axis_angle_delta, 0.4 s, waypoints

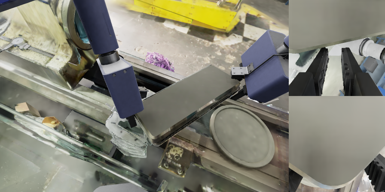R 529 -323 162, 3 7 -100, 95 -31 1, 47. L 449 -9 171, -51 -23 -83, -79 -26 56, 13. Base. Head -6 60. Camera 330 -9 491, 50 -10 -86, -9 -99 7

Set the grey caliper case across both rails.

right position: 0.0 0.0 0.0; gripper: 4.4
left position: 0.0 0.0 0.0; rotation: -0.96 -0.10 -0.27 0.1; gripper: 1.3
base: 1.2 1.6 2.1
